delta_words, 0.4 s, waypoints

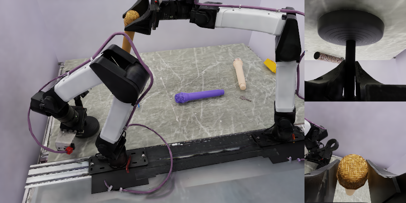R -78 278 711, -98 -5 -21, -17 -40 90, 48. L -271 623 640, 4 88 48, -100 0 8, 17. Camera 687, 0 65 76, 100 1 0

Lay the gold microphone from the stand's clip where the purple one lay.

R right 29 down 14 away 64 tipnear 5 cw 13 tipright 1 close 43 L right 3 up 2 away 3 tipaway 2 close 17
